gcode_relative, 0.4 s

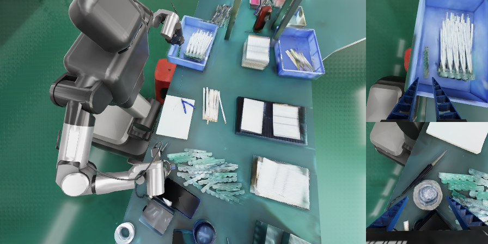R 248 -316 72, -15 24 -96, 87 50 -1, 101. L 78 491 135, -6 47 -88, 99 13 1, 32. Camera 404 -400 1038, -11 36 -93, 95 30 0

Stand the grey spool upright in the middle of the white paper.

T1 G91 G1 X0.9 Y0.4 Z-21.3 A0.0 B0.0 C0.0 S101.0
T2 G91 G1 X0.0 Y0.0 Z0.0 A0.0 B0.0 C0.0 S33.5
